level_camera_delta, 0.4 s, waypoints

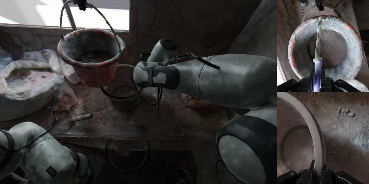R 62 661 522, -18 96 21, 98 19 0, 14. L -181 242 534, 2 100 7, -30 8 -95, 13. Camera 847, 4 82 57, 100 -5 0

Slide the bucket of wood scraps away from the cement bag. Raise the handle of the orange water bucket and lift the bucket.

R454494513500500501486 L499486500503499500487
